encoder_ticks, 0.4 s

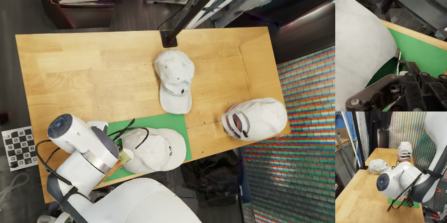R joints 14 21 21 -135 -27 116 11, 319 146 28, -28 -55 -79, -73 65 -20, 0. Camera 383 292 886, 19 -35 -92, 15 -91 38
2206,2281,2284,514,1742,3372,2172,0

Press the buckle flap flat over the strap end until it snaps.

2199,2255,2280,465,1738,3411,2179,0
